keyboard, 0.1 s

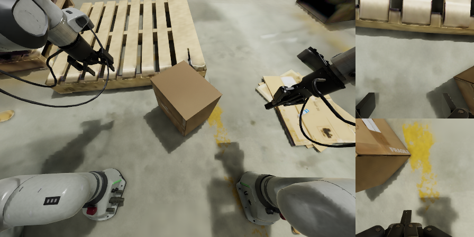R 354 387 227, -42 91 -2, 91 42 -6, 0. L -340 384 406, 7 98 18, 98 -10 17, 88. Camera 701, -1 91 41, 100 1 0

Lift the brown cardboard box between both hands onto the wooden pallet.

R> a7 f6 s4 k1 j2 L> d7 f7 w9 k1 q1
